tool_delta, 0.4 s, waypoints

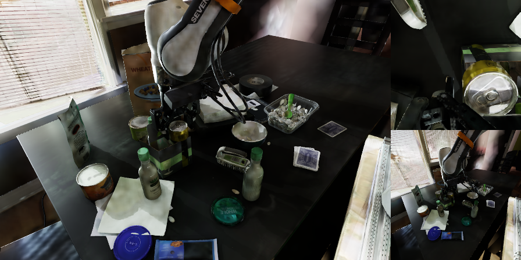R -67 416 545, 2 100 0, -82 1 -57, 78. Camera 540, -3 60 80, 100 5 0

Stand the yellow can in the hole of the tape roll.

R497500500499499499441
